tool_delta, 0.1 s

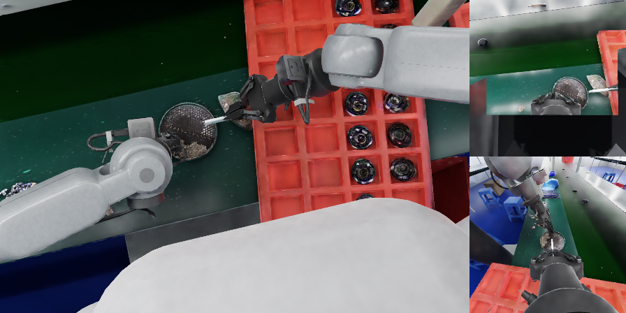R -16 1006 243, -65 74 -15, -23 0 97, 5. L -154 1069 220, -5 91 40, 99 0 13, 13. Camera 1086, 0 99 16, 100 0 0

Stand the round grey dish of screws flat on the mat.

R500500500500500500495 L500500501500500500487
